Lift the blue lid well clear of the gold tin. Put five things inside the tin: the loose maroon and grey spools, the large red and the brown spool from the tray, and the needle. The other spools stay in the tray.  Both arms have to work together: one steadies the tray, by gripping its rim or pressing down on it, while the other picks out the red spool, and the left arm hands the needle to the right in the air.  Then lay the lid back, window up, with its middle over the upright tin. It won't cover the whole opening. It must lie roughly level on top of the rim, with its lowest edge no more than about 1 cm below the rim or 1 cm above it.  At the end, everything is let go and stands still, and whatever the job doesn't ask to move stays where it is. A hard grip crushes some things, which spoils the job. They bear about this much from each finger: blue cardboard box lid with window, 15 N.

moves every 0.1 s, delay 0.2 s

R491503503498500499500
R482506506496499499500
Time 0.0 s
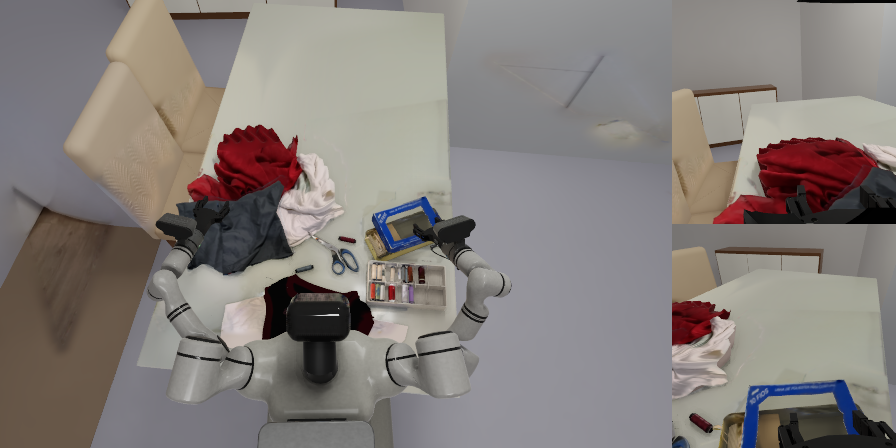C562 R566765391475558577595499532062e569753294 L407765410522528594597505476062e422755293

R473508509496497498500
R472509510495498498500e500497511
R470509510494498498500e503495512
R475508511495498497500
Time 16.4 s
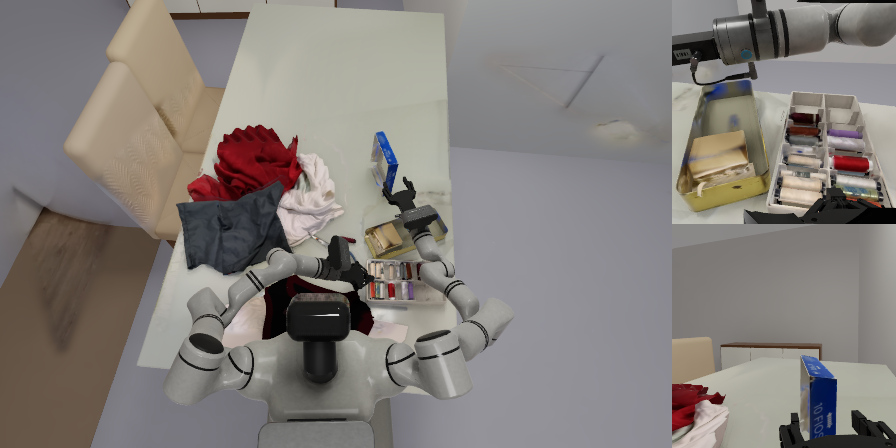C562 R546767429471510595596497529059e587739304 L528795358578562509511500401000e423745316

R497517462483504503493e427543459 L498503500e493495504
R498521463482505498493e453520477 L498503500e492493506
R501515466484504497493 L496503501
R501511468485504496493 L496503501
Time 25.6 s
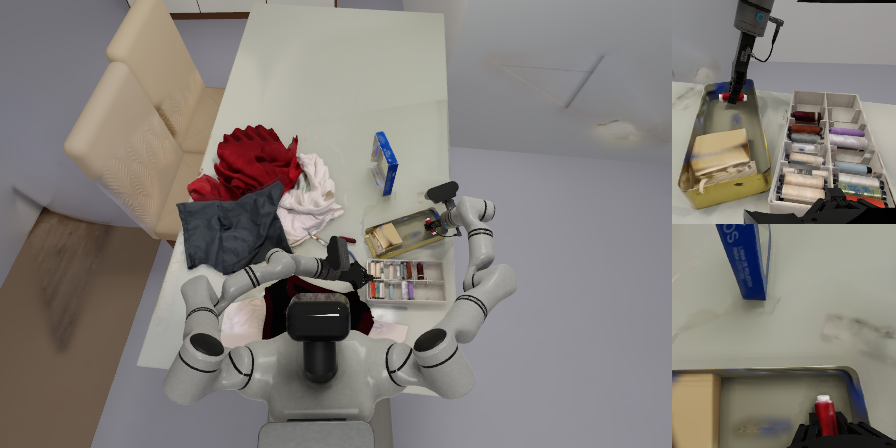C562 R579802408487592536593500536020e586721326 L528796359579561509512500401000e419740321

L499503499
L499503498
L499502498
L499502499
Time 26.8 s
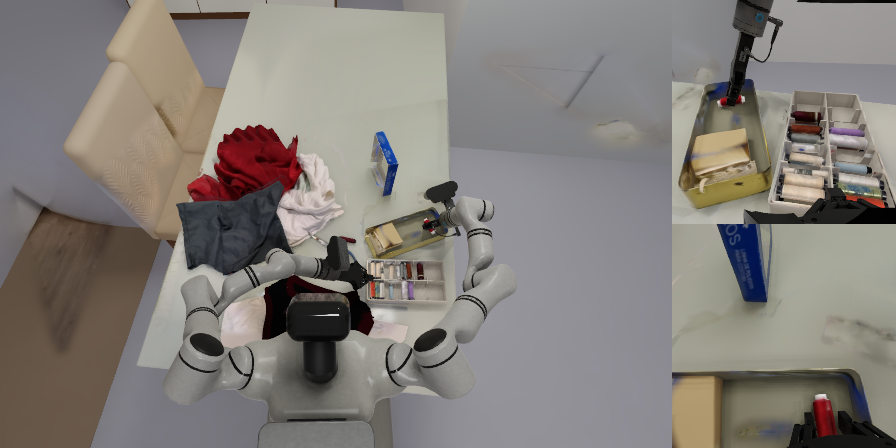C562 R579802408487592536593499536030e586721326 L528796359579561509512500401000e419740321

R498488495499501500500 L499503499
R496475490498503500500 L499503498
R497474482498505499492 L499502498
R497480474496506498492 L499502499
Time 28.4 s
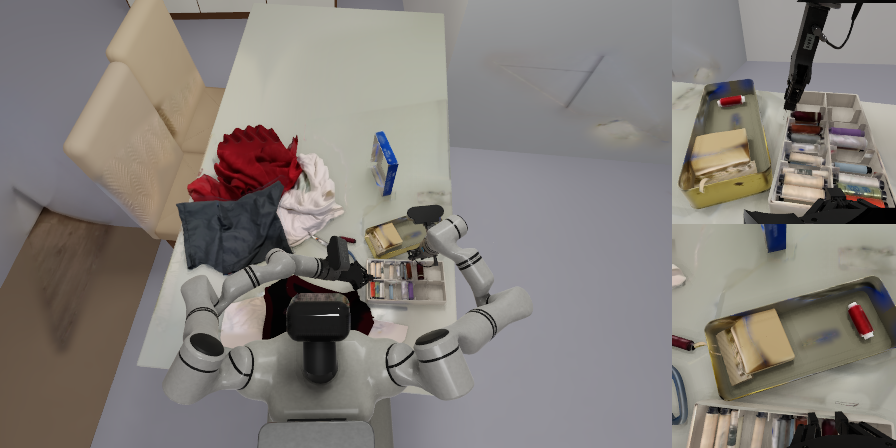C562 R563791373497598522600501509022e594726314 L528796359579561509512500401000e419739321

R497501485498503499500 L499503498
R497501489498502500500 L499503498
R498501490 L499502499
R498501491499502500500 L499502498
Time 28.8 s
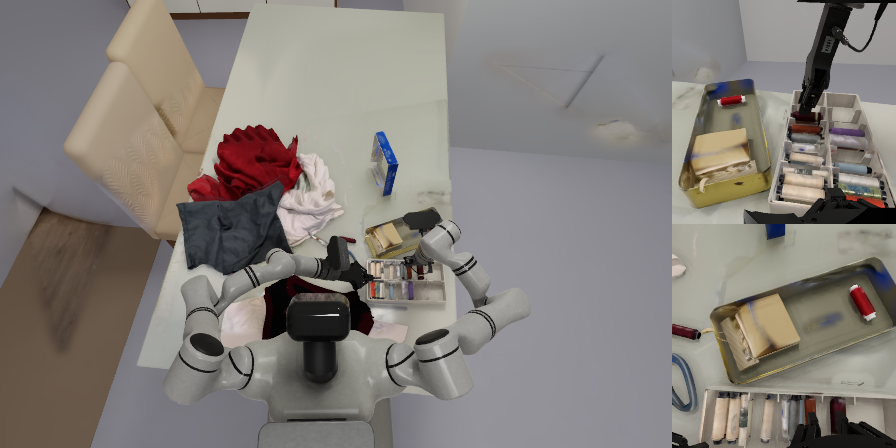C562 R560791367499598520600500505022e593727313 L528796359579561509512500401000e419739321

R499501492 L499503498
R499501492498501499500 L499503498
R499501492 L499502498
R498500493499502499500 L499502498
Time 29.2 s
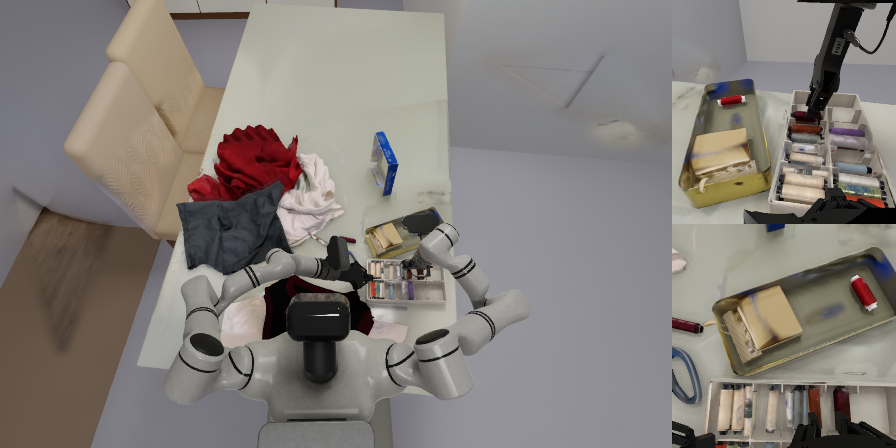C562 R559791364499598519600501503022e593728313 L528796359579561509512500401000e419739321

R499500495 L499503498
R500500498 L499503498
L499502498
L499502498
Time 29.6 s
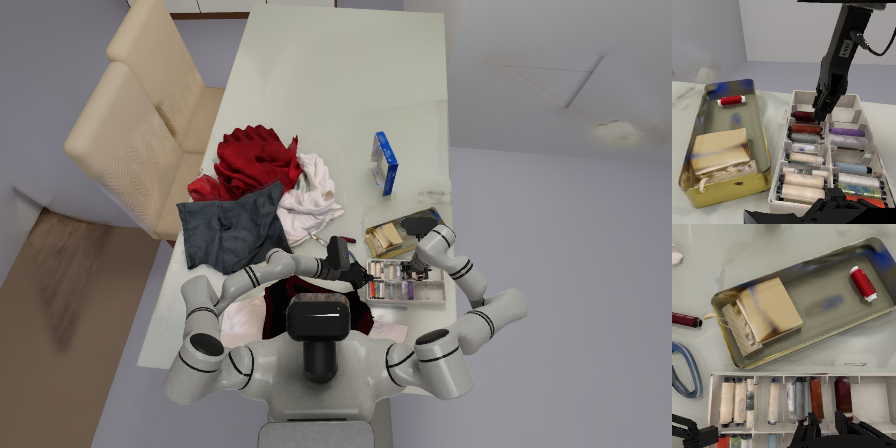C562 R558791362500599517600500501022e592728313 L528796359579561509512500401000e419739321

L499503499
L499503498
L499502498
L499502499
L499503498
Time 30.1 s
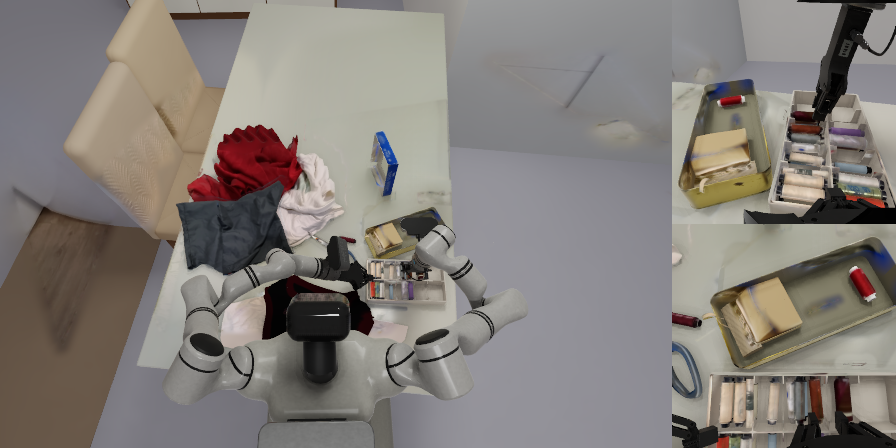C562 R558791362501599517600499501022e592728313 L528796359579561509512500401000e419739321

L499503498
L499502498
L499502498
L499503498
L499503498
R500507506 L499502498
R500515513 L499502498
R499519511 L499503498
R498520505 L499503498
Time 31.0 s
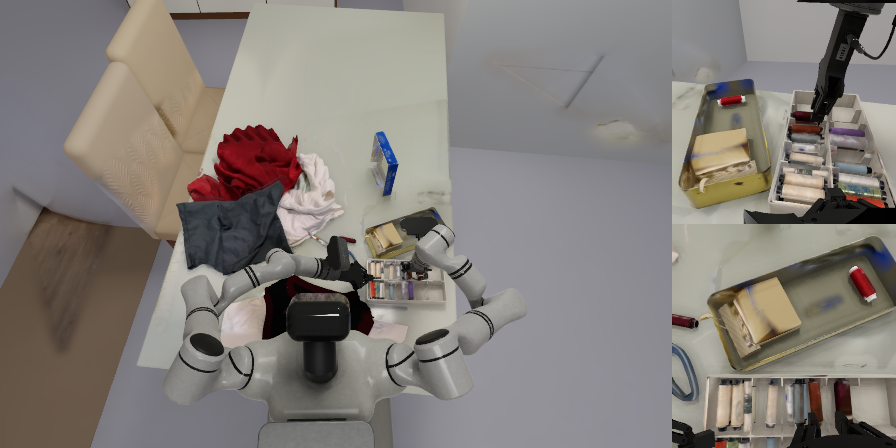C562 R558793363501599517600499501022e592729313 L528796359579561509512500401000e419739321

R499516500 L499502498
R500512499 L499502498
R500506500500500501478 L499503498
R500502500500500501478 L499503498
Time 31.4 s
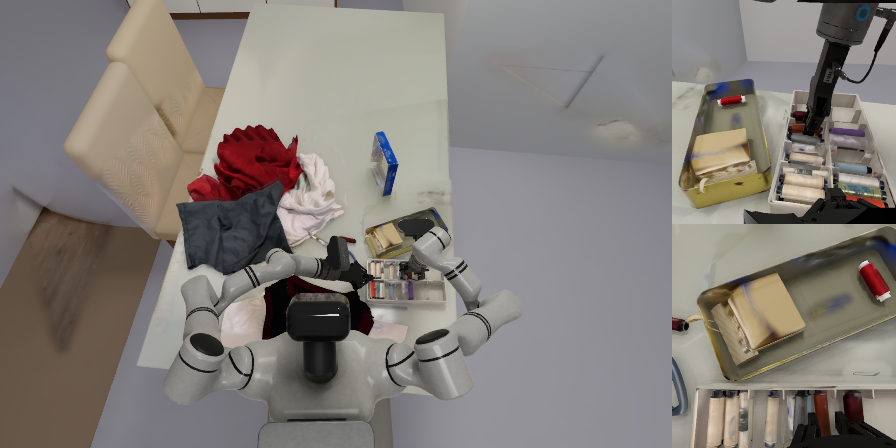C562 R558800365501599517600499501022e590731313 L528796359579561509512500401000e419739321

R500500501500500500487 L499502498
R500500501500500500487 L499502498
R500500500500500500487 L499503498
R500491500 L499503498
R500481500 L499502498
R502471505501499500490 L499502498
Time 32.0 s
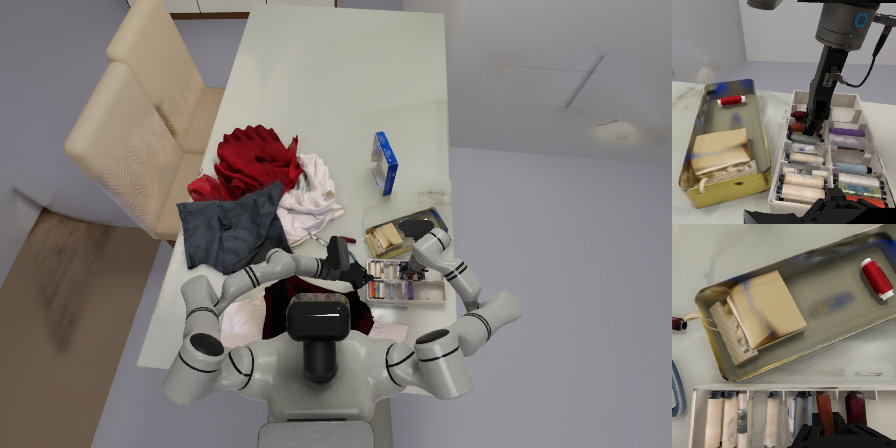C562 R558801365500599517600500501014e590731312 L528796359579561509512500401000e419739321

R503467508 L499503498
R507477519502496500490 L499503498
R509488528503493500490 L499502498e497496503
R511495531503493501490 L492491498e489492503
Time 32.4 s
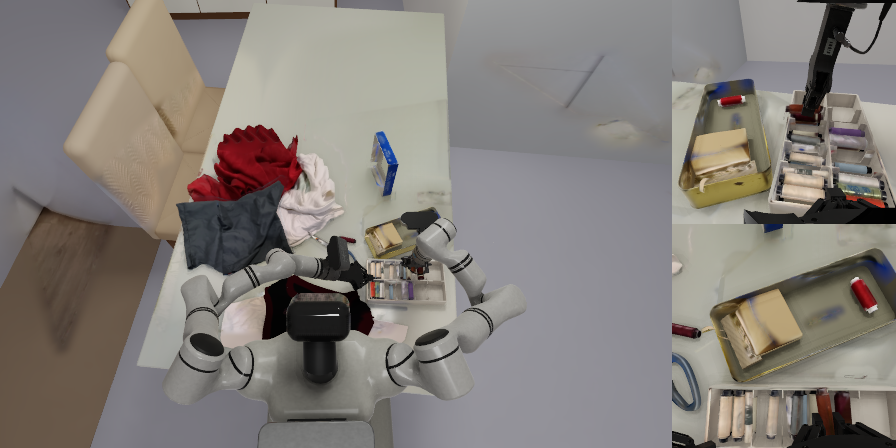C562 R559790367500598517600500503014e592727316 L528796359579561509512500401000e418739321

R509497532503493501490 L485480497
R510498532503494501490 L480473498500497501514
R508497532503493501490 L476473498499496503509
R509497532503493501490 L470483498497494506507
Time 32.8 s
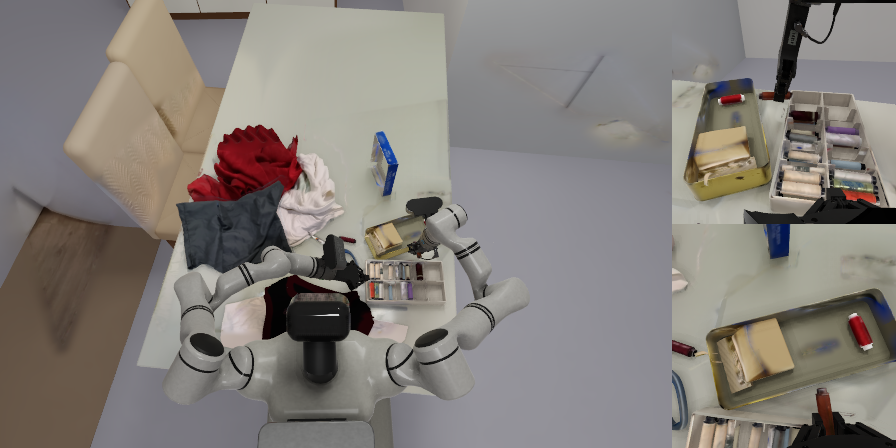C562 R564789379497598520599500514014e592722319 L523792357577563509512499401001e414736322

R509497532503493501490 L467491499496492508500
R509500532503493501490e489495512 L467496497496492509500
R508502532504493501490e487496513 L467497497495491509500
R504510526503494501490 L467498496495491509500
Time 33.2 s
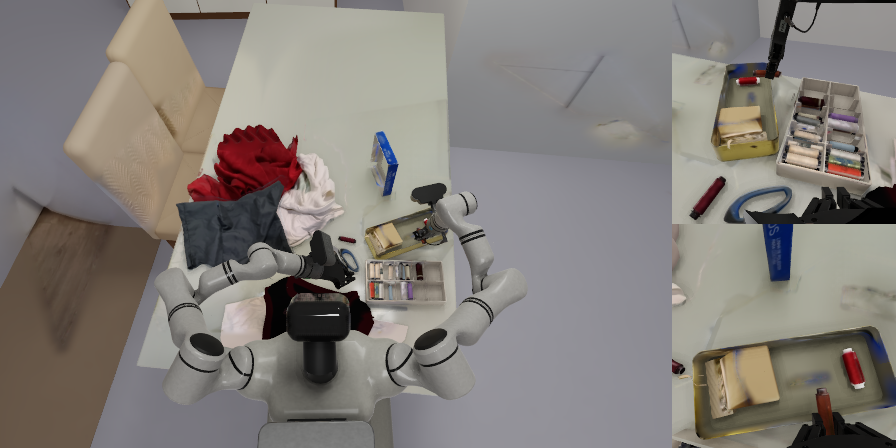C562 R568789390494597523597500524014e590719323 L512787356571570512521496402009e406731323

R504515522502495501490 L467498495495492509500
R501521515501496500490 L468497495495492509500
R499523510501497500490 L468497495495491509500e494492500
R498523506 L469497495495491509500e495493500
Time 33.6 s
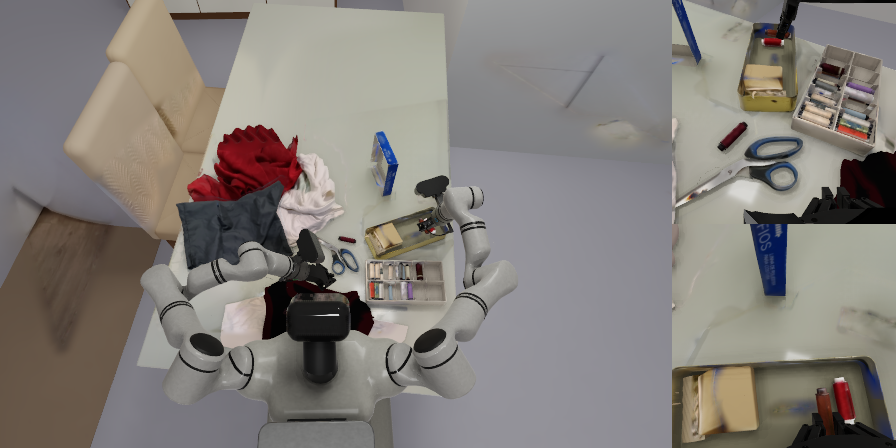C562 R572794401491596526594500533014e585718328 L495788355555582515538492408009e401725323

R500522504501499501490 L469499493494491509500
R499512503501499500514 L469498494494492509500
R499504500500500500511 L470498494494492508500
R500500501500500500509 L470498494494492508500
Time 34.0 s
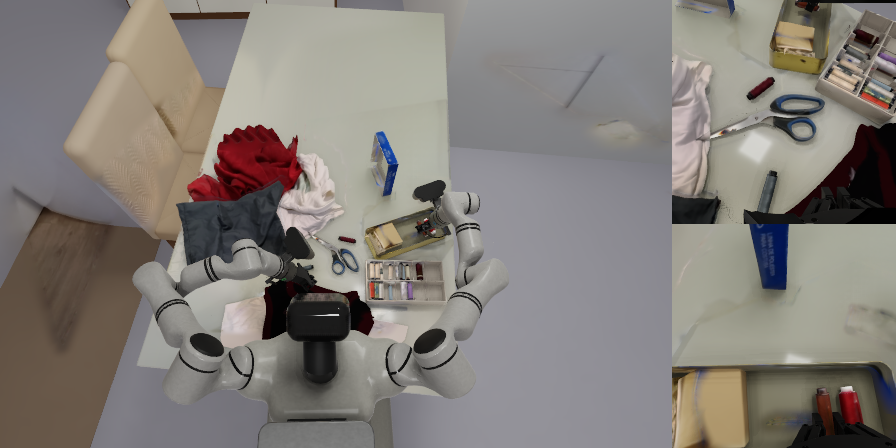C562 R572802404490596527593500536014e582721329 L480789354540590515552491415009e398721323

L469498493494492509500
L469498494494491509500
L469498495494491509500
L470500495494492509500
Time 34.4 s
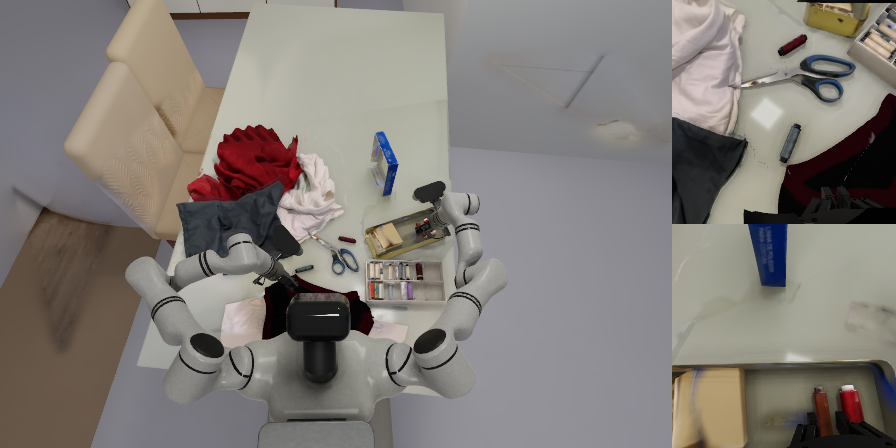C562 R572803404490596526593500536024e581721329 L468789352527596512563492423009e397716325

L471502494495492508500e499498500
L472507493495493507500e497503496
L474512494495494506500
L486509495497497503500
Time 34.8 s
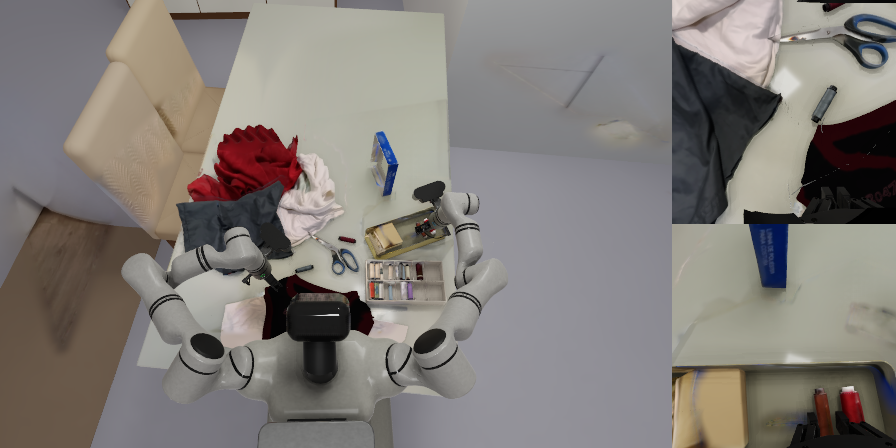C562 R572803404490596526593500536024e581721329 L451790350509599506575497433009e396713325

L491509496498498501500
L490511497498498501500
L489511497499498501500
L494507498499499500500
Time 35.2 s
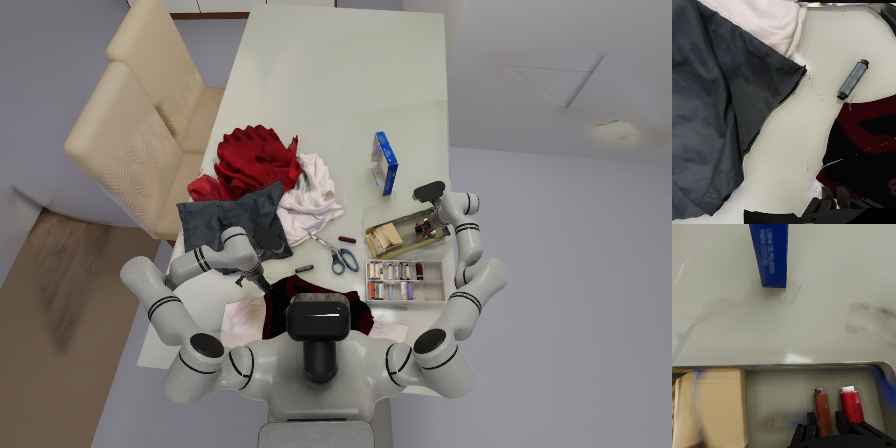C562 R572803404490596526593500536024e581721329 L443795349503600502578499438009e395714324

L496507497
L498506498499499499500
L498506498
L500504499500499500500
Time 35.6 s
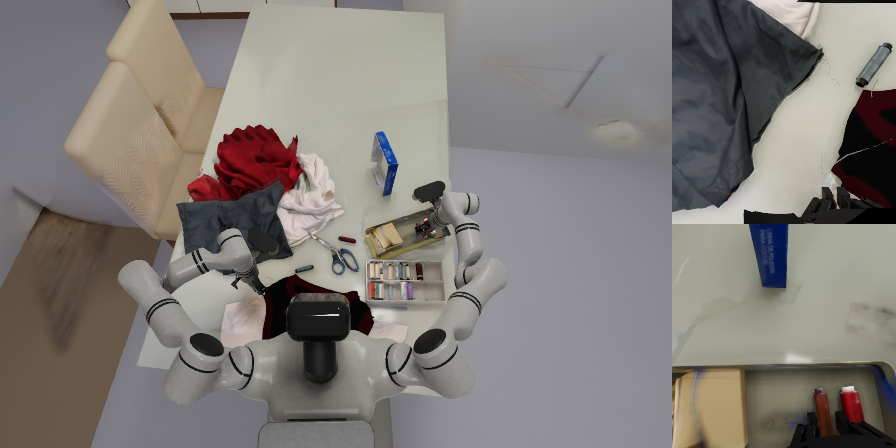C562 R572803404490596526593500536024e581721329 L439798349501600501579500439009e393715322

L500504498
L501504498
L501505498
L502503499
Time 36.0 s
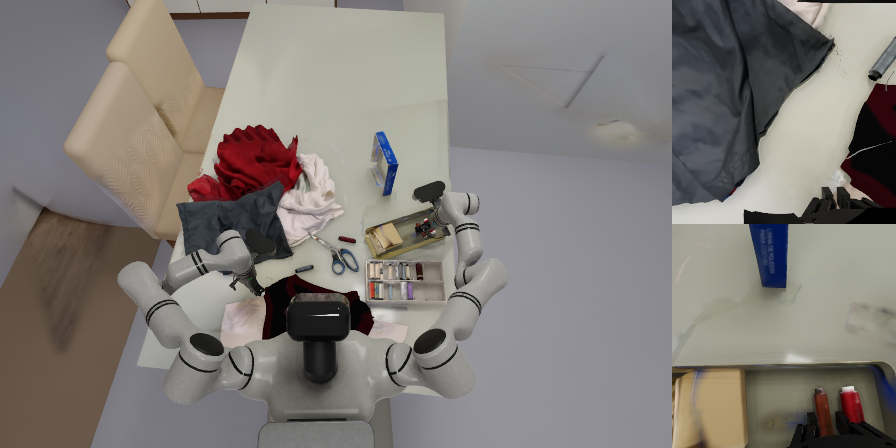C562 R572803404490596526593500536024e581721329 L436800348499600501581501441009e393716321

L503501499
L504500499
L505500499
L505499499
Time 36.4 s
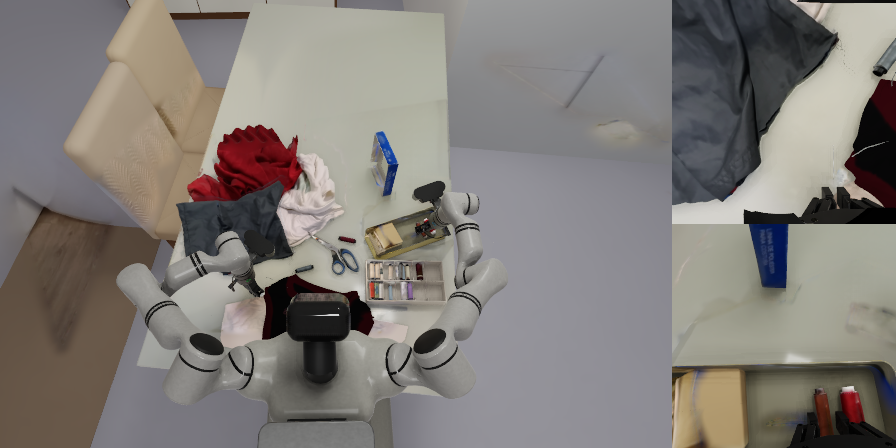C562 R572803404490596526593500536024e581721329 L435802348499600500581501441009e392716320

L505499499
L504499499
L502500500
hold
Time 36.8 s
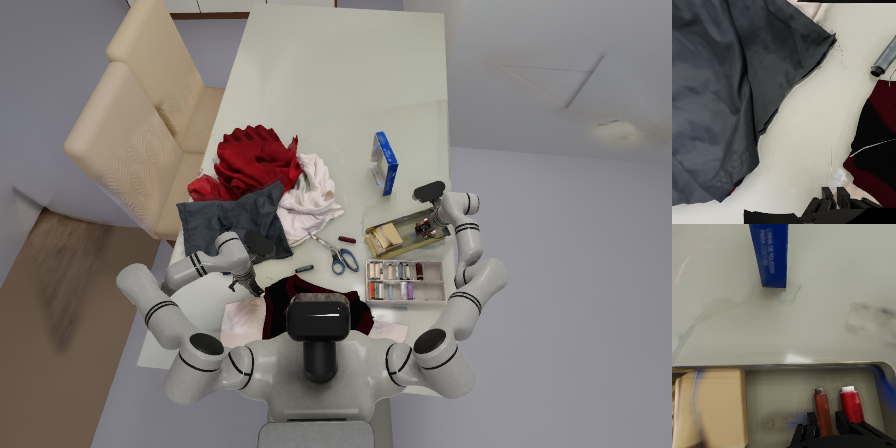C562 R572803404490596526593500536024e581721329 L436802348500600500580501441009e392716320

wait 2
L504503504
L506506507
L506506507
L504506504
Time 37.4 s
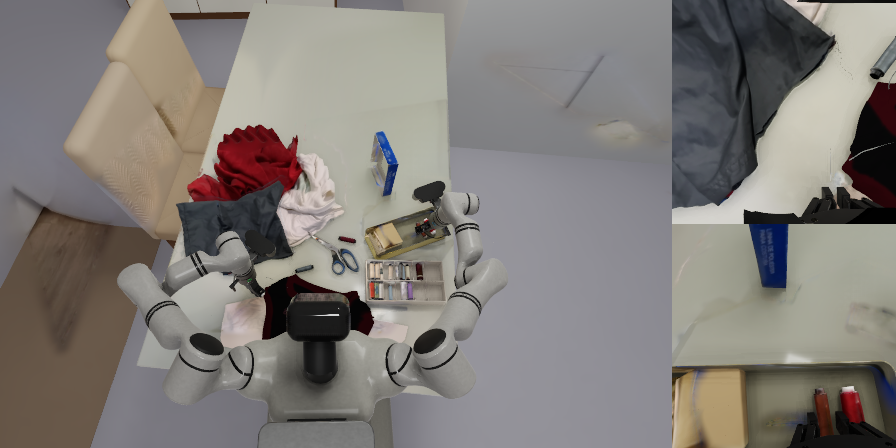C562 R572803404490596526593500536024e581721329 L437802348500600500581500441009e392717320

L502507503
L501506502
L500506501
L500507501
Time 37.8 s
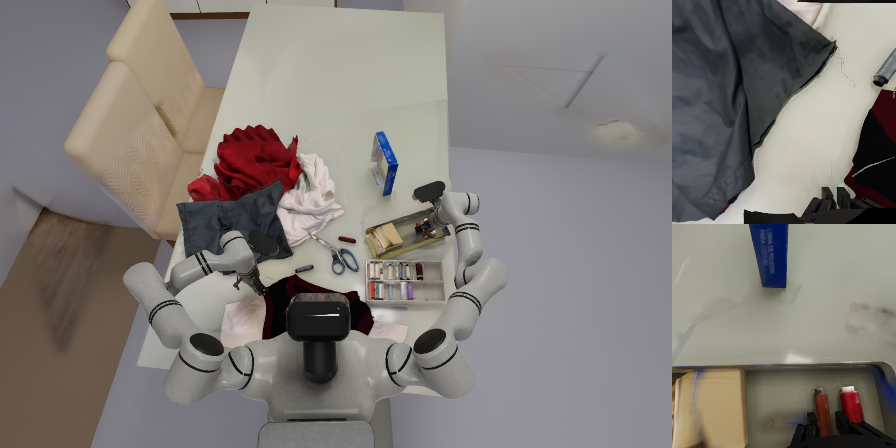C562 R572803404490596526593500536024e581721329 L438805350501600500581500441009e395718321

L500506500
L500503500
L500503500
L499503500
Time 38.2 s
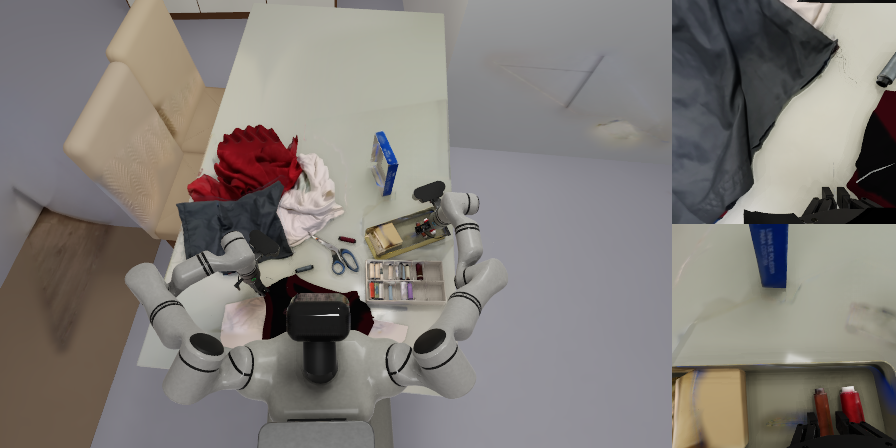C562 R572803404490596526593500536024e582721329 L439806351501600501580500440008e395719321

L499502500
L499502500
L499502500
L499502500
L499502500
L499502500
L499502500
L499502500
L499502500
L499502500
R496487498501497501500 L499503500
R493475497502495503500 L499504500
R492470495503493504500 L499504500499499501492
R490470492502492504500 L499504500499499501492
R491476492502493503500 L498502501
R486483491503492504500 L498494501
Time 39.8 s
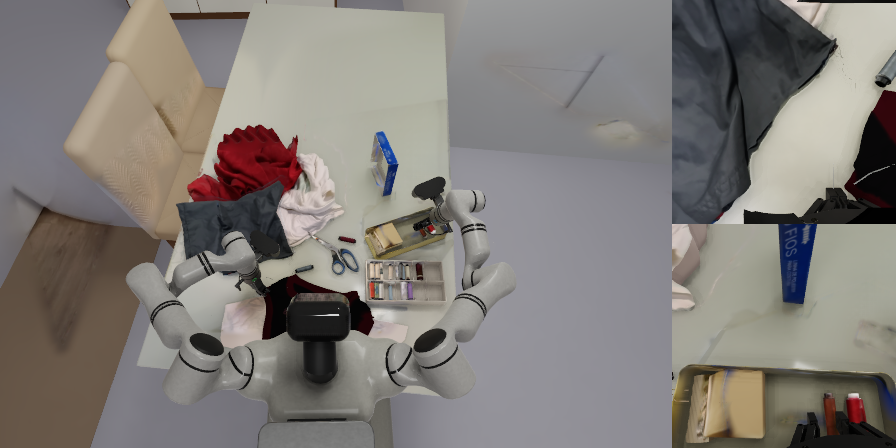C562 R567793403483594529590503544024e586720327 L439807350501600500581499441001e395719322

R479488487503489505500 L498485501501501500500
R476493486503488506500 L504473504502506497500
R477496486503489506500 L507468505503509495500
R484500489501493504500 L505475505503507496500
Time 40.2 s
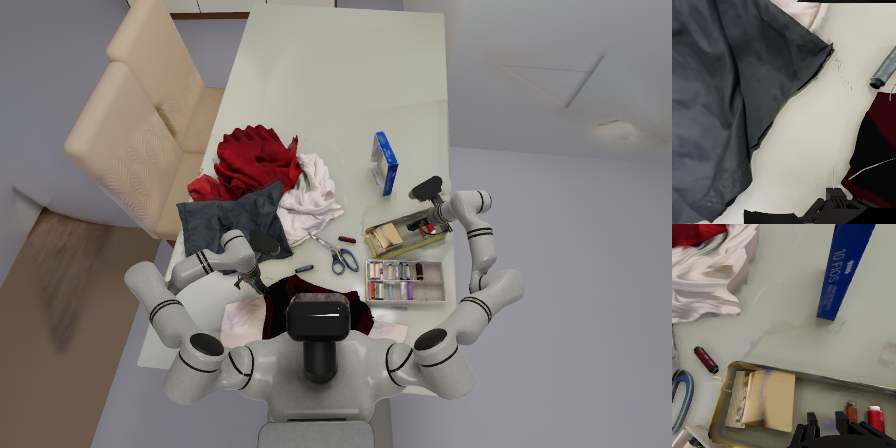C562 R559786400472591530582506557024e589720324 L440803351502600500579499439001e395718322

R480499489502492505500 L510482507504509495500
R473497487504488506500 L519482510505512493500
R470498484503487507500 L526487513505513492500
R470497485503488507500 L528493514505514492500
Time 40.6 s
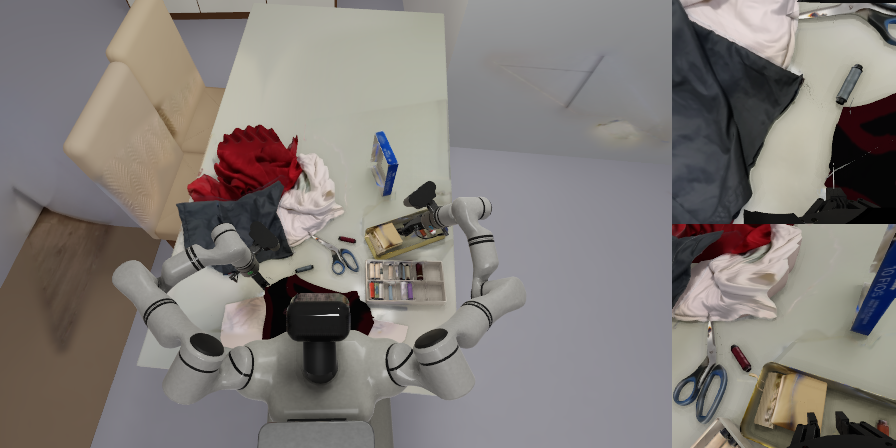C562 R550784395461587530572508569024e590723320 L444793353511599504570496429001e392713321

R470497485504487507500 L531496515505514491500
R470497484504487507500 L531497515504513491500
R470497484503488507500 L532497514504513491500e510513504
R469497485503487507500 L532496514505513491500e511513504
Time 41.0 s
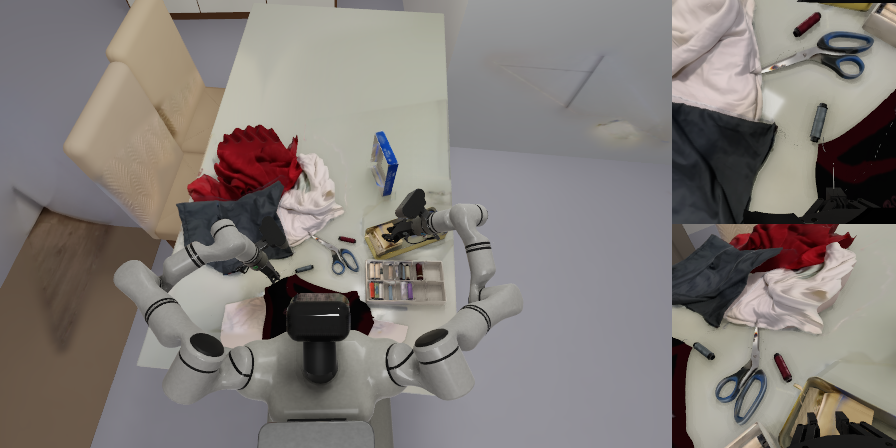C562 R537783390448581526556510582024e589727318 L456790358524597508552494415001e393714322

R470497484503487507500e489512500 L532498513504513491500
R470497484504487507500e488512500 L531498513504513491500
R468497484504487507500 L533496514504513490500
R469497484503487507500 L532496513504513491500
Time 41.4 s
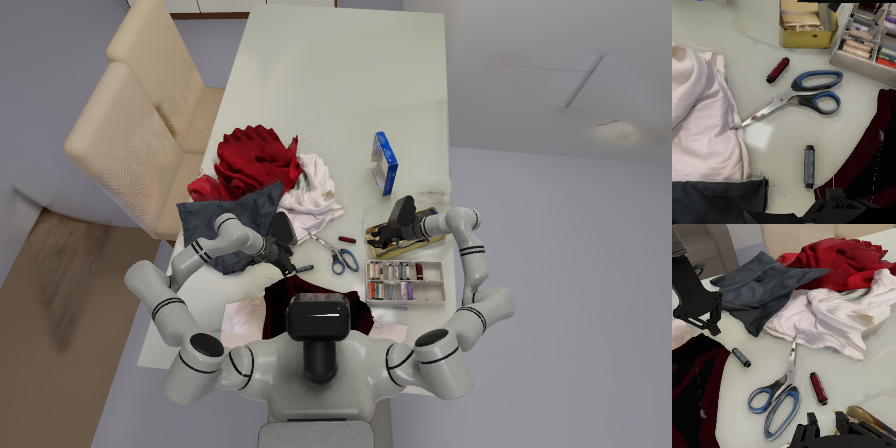C562 R525781384436574520538509592024e586731318 L468789364538592508533494406001e397718324

R469496485503487507500 L532496513504513491500
R470496485503488506500 L532496512504513491500
R481498490502492504500 L521498507502508494500
R485499491501493503500 L514498504501505496500
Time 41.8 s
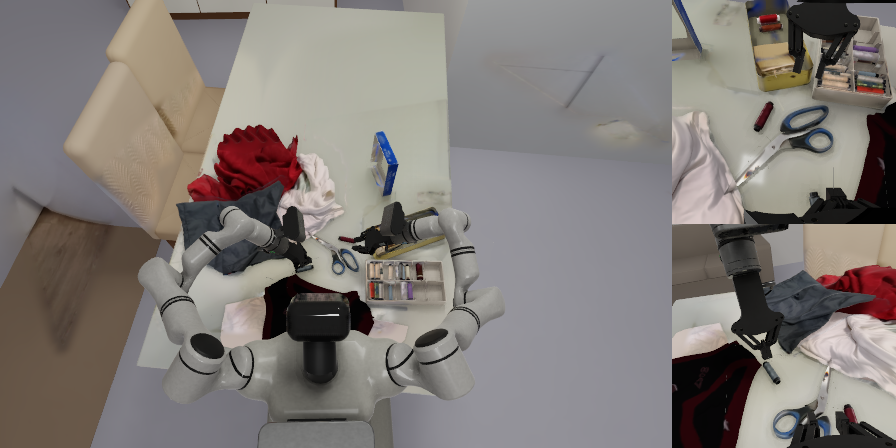C562 R514780379427567512522506597024e582734319 L479787369549587505515497401001e402721327

R484499491501493503500 L511499504502504497500
R483498490502493503500 L511499504501504498500
R487499492501494503500 L509499503501504498500
R493500495500496502500 L506499502
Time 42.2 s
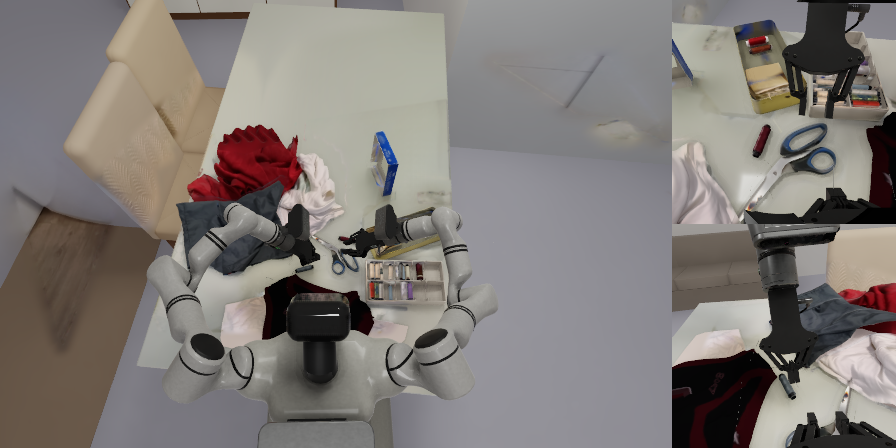C562 R506778376422562506510503599024e579735320 L486787372556583503505499400001e406722328

R494500496500497501500 L502500500
R494500495501497501500
R493499495501497501500
R493500495501497501500
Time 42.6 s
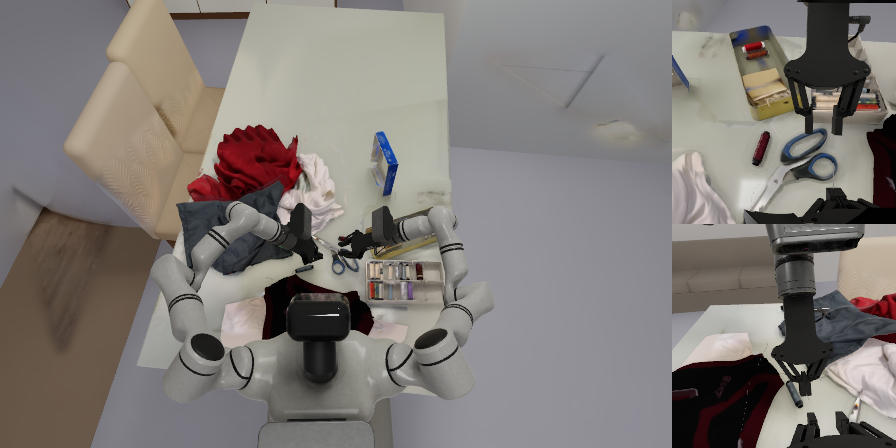C562 R502778374420560502504502600024e577735322 L488787372557582501502500400001e408722329

R493500495501497501500
R494500496500497501500
R496500497
R498500497
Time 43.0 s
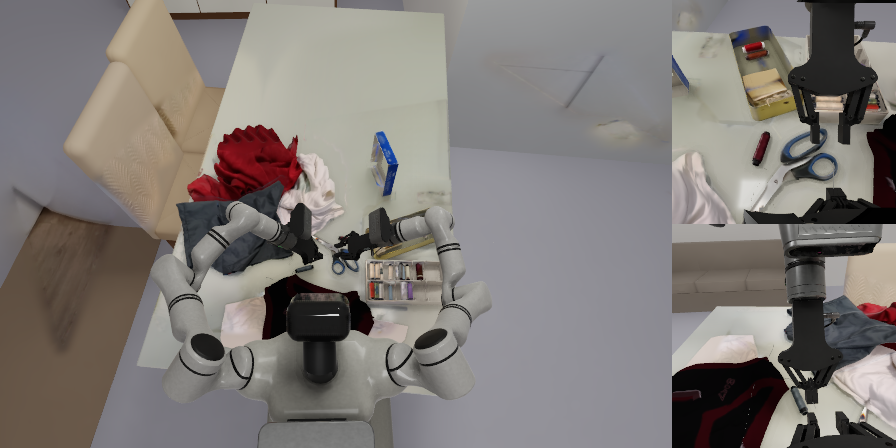C562 R499778373419558500500500600024e576736322 L488787372557582501502500400001e408722329

R499501498
hold
hold
hold
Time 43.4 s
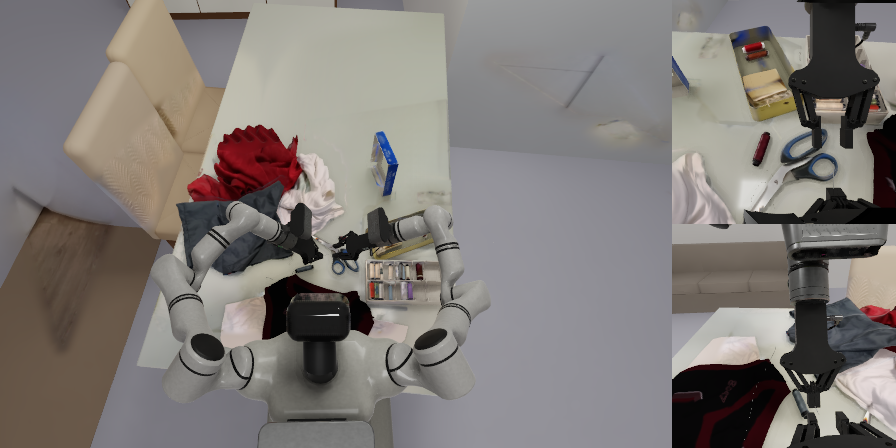C562 R498778372418558499499500600024e575735322 L488786372557582501502500400001e408722329

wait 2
R494505499
R489508499
R490506500
R492505501
R492506501
R492506500
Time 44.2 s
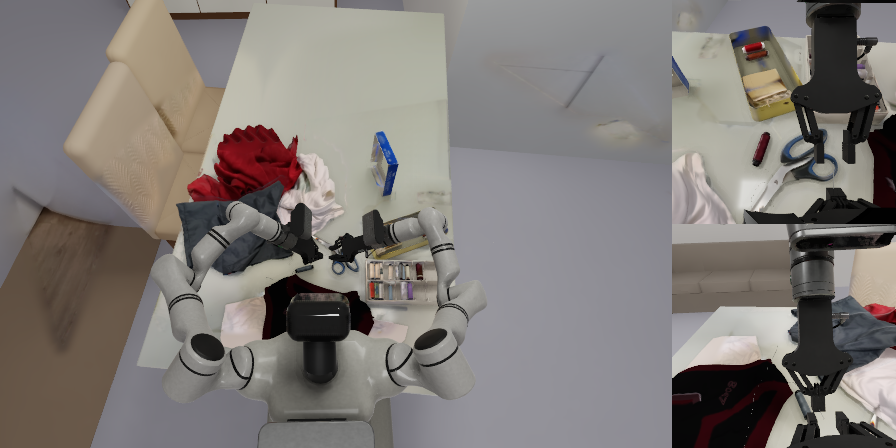C562 R495780372419558498498500600024e573737322 L488786372557582501502500400001e408722329

R495503500
R496503501
R495503501
R494504500
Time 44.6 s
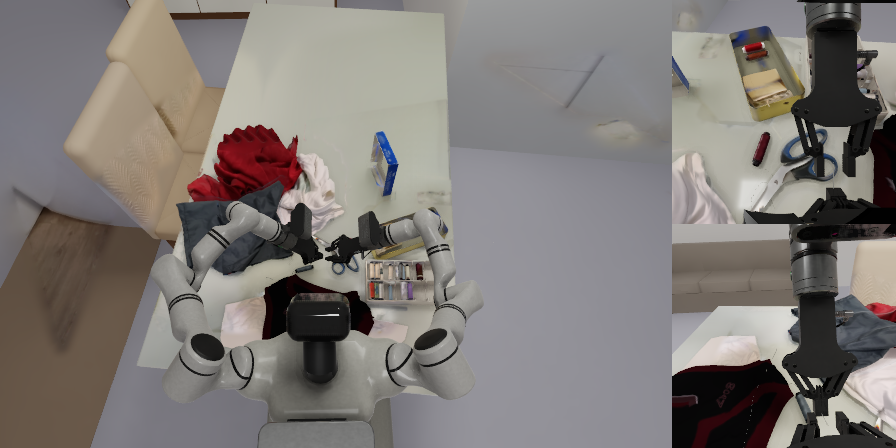C562 R492782372419558498498501600024e571737322 L488786372557582501502500400001e408722329

R494504500
R496502501
R499501501500500500477
R500500501500500500477
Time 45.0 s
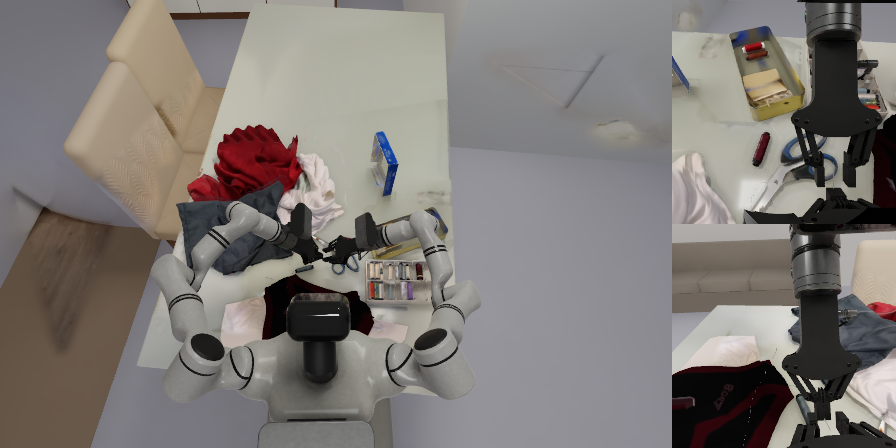C562 R490783372419558498498501600024e570738322 L488786372557582501502500400001e408722329

R500500501501500500487
hold
hold
hold
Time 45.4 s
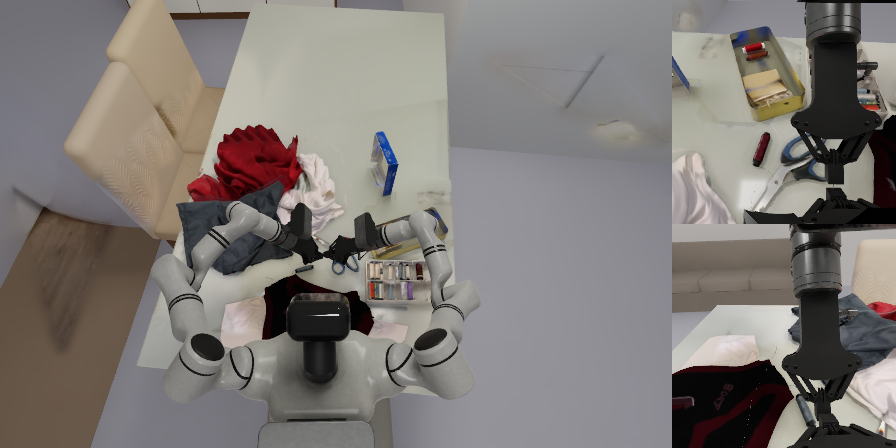C562 R490784372419558498498500600001e570738323 L488786372557582501502500400001e408722329

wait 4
L500500500500500500516
L500500500500500500516
L500500500500500500512
hold
hold
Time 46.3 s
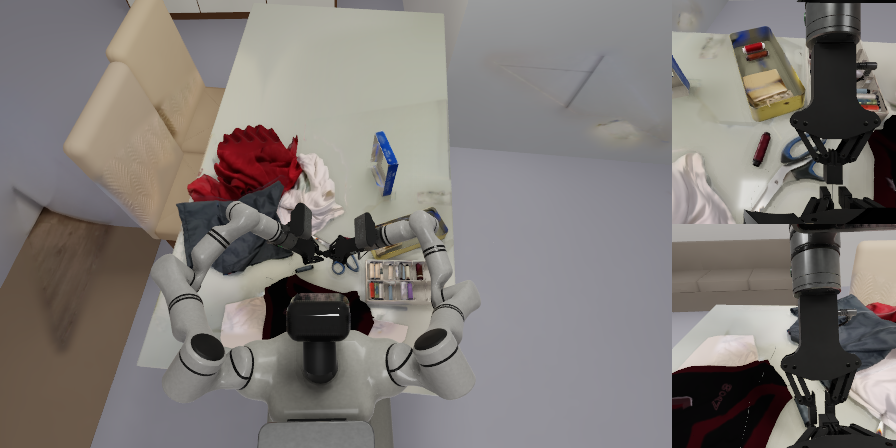C562 R490783372419558499498500600001e570738322 L488786372557582501502500400014e408722329

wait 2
R510494500 L493490500
R520488502499501500500 L486480499
R529489509499506499500 L479475499
R532493512499510498500 L475476496
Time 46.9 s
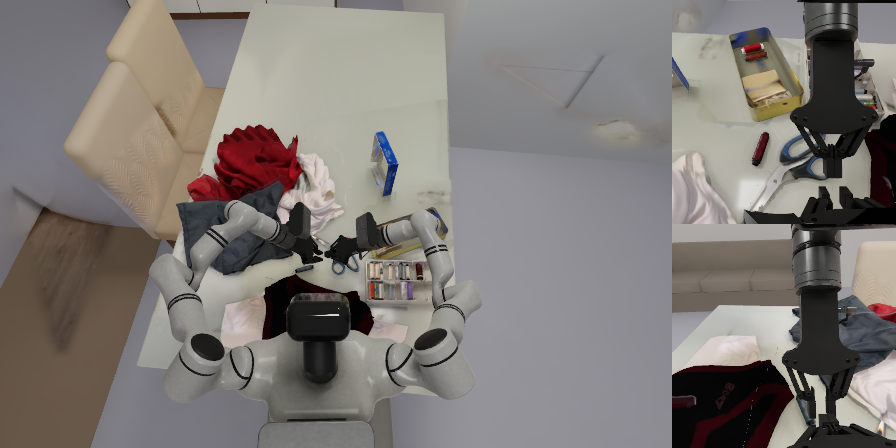C562 R492782372418558498498500600001e572738322 L487784372557582501502500400015e407721329

R534500515498515497500 L471481493
R533505518498519497500 L470485491
R533507520499519497500 L468491488
R533506519498519497500 L469493486
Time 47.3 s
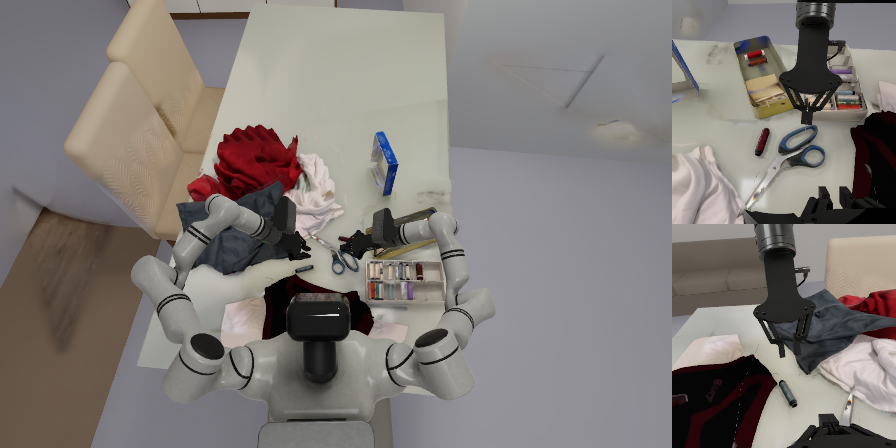C562 R503779376420560508511502599001e578737318 L479775371558582501501500400015e401717327

R533506520498519496500 L468496484
R533506520499519496500 L468496484
R533506520499519496500 L468497484
R533506519498519497500 L468496484
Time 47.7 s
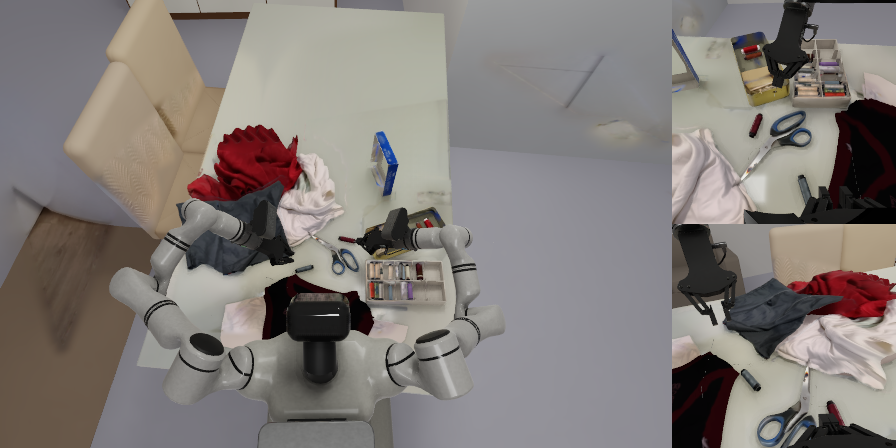C562 R517782384429564529541504591001e583740309 L465771364558582501501501400015e391715319

R533505519498519497500 L468496484
R533505519499519496500 L469496484e487500478
R533505519499519496500e496506493 L469497484e488500478
R533506518498519496500e494506496 L469498482
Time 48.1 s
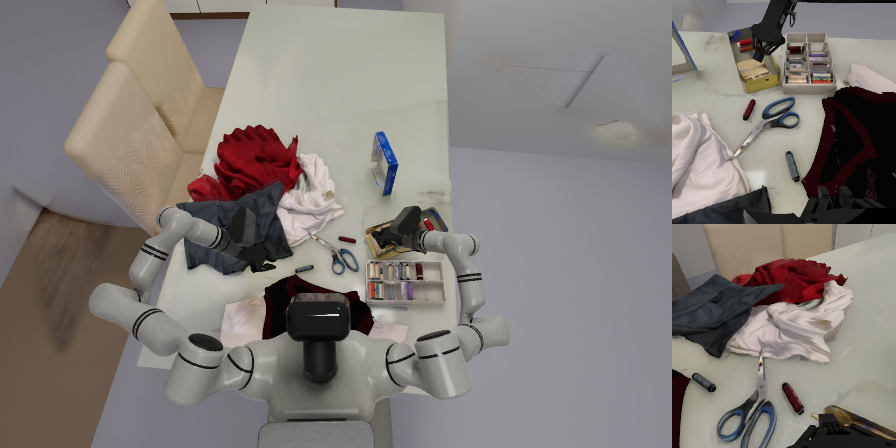C562 R528784390440568543562505578001e585741304 L454770359558582501501501400015e384713312

R530506517498518497500 L471497484
R530505518499518497500 L474497486
R530508518499517497500 L485498492
R526511515499515497500 L494500497
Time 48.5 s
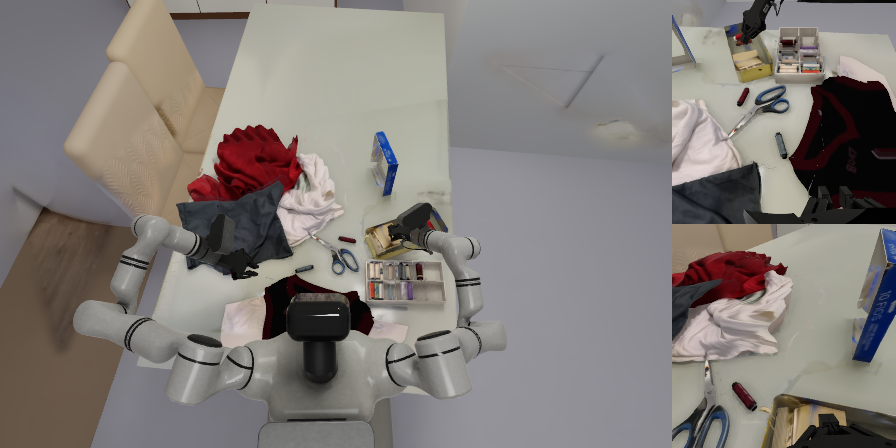C562 R544786399460572557583503555001e584743302 L441768353558582501501501400015e379713303

R515507510499509498500
R506511505500504499500
R504516504500503500500
R504518502499503500500
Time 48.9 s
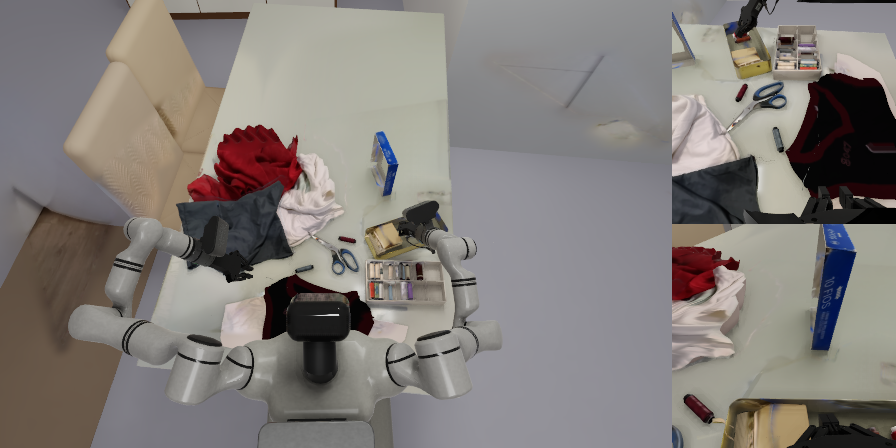C562 R553790404473574562592500540001e582745303 L439767351557582501502500400015e378712301

R503510502
R501509500
R500509500
R500509500
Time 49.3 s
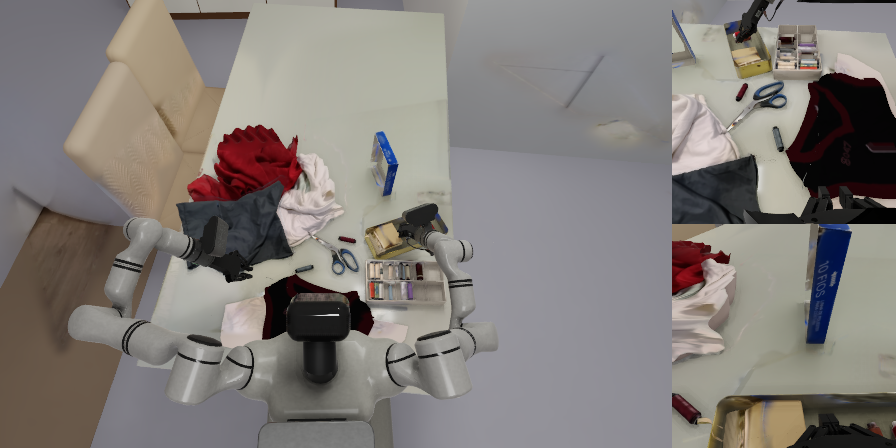C562 R554795404475574562593500537001e580746302 L439767351557582501502500400015e378712301

R500507501
R500508500
R500508499
R501507499
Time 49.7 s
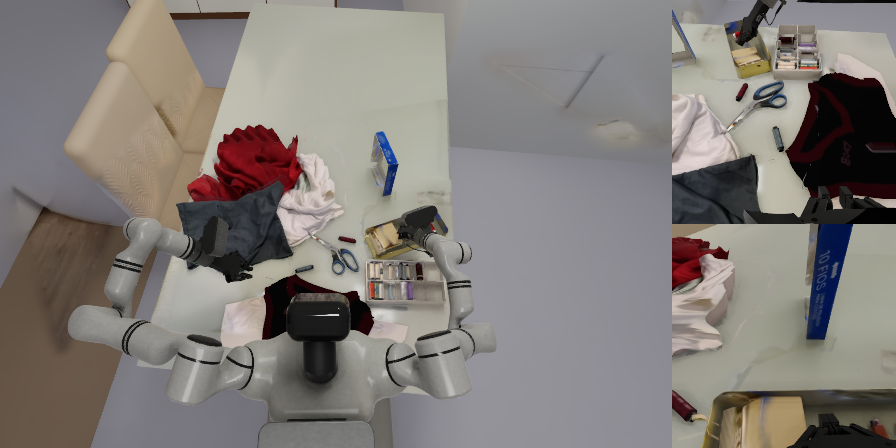C562 R554798405475574562593500537001e579747301 L439767351557582501502500400015e378712300

R501504500500501500514
R500501500500501500510
R500500500500500500507
hold
